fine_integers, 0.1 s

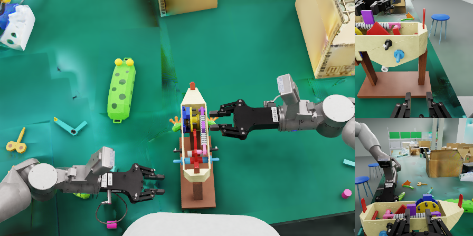R 440 -59 197, 3 100 -3, 100 -3 -3, 27. L 337 79 87, 0 -95 -32, -100 -1 1, 28. Camera 7 -6 1010, 48 3 -88, -4 -100 -6
43987,-5854,19682,-12656,-11916,-11934,2696,33723,7946,8659,14530,-14292,10303,2755

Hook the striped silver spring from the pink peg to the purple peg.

44643,-9818,18974,-13279,-13832,-12443,4693,35581,12892,6912,15252,-14582,10232,3380
